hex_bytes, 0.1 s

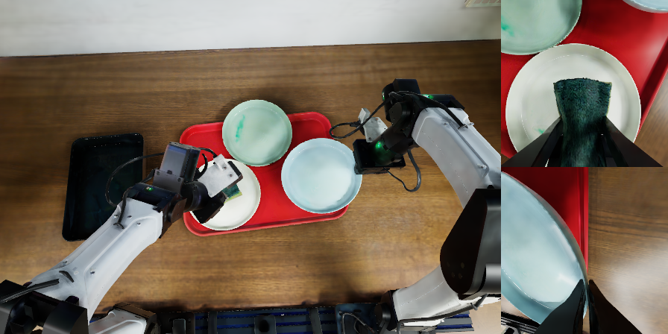R 246 694 265, -19 98 -3, 97 19 11, 5. L -75 709 211, 42 86 30, 60 -2 -80, 33. Camera 790, -1 93 36, 100 1 0

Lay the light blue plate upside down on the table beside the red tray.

81684677D72A81D7C4FFF800800800800800800C2E
